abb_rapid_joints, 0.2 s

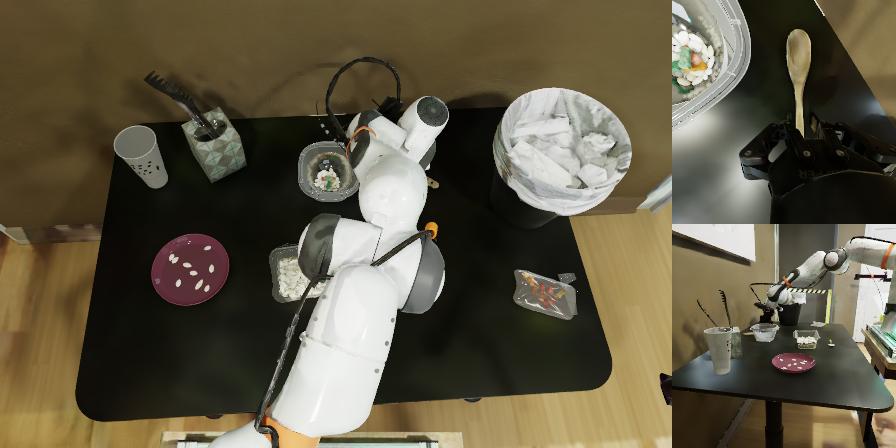R joints -19 73 5 -59 15 147 95, 799 -197 24, 32 14 -94, 79 -59 18, 36. Camera 33 -48 1137, 45 0 -89, 1 -100 0
MoveAbsJ [-19.1,73.1,5.0,-59.1,15.3,146.7,94.5], vmax, fine, tool0;
g_MoveTo 36.2;

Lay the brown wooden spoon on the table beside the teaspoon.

MoveAbsJ [-19.2,74.4,5.2,-57.7,15.1,146.8,93.6], vmax, fine, tool0;
